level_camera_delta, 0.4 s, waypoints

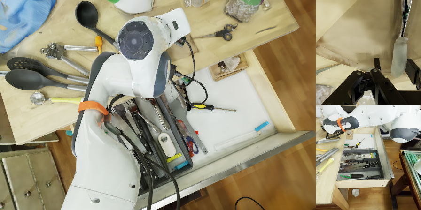R 38 601 350, 24 82 53, -92 2 39, 44. Camera 622, 0 99 16, 100 0 0

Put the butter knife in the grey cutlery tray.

R492495505502499501456
